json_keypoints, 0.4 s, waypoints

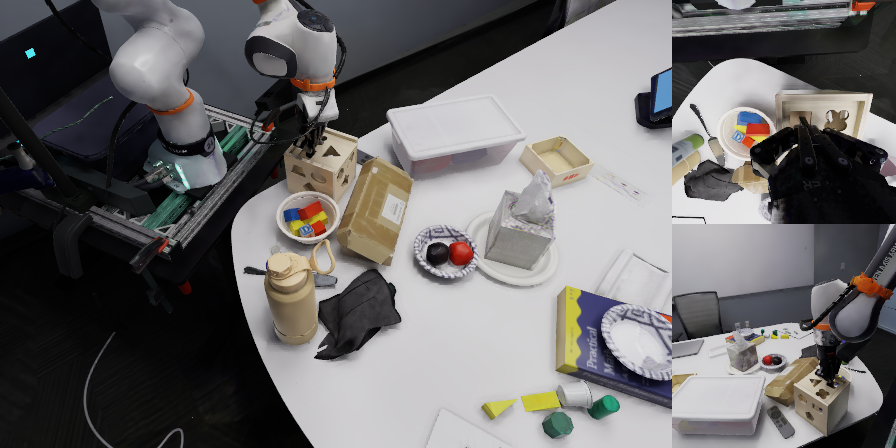R 277 109 128, -9 1 -100, 6 100 0, 0. Camera 662 -571 834, -26 56 -79, 91 42 0
{"arm": {"points": [287.5, 108.0, 247.3, 276.1, 98.8, 127.8, 277.4, 118.8, 127.8]}}

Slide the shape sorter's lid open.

{"arm": {"points": [348.9, 102.2, 249.5, 335.8, 92.3, 130.2, 336.7, 112.2, 130.1]}}
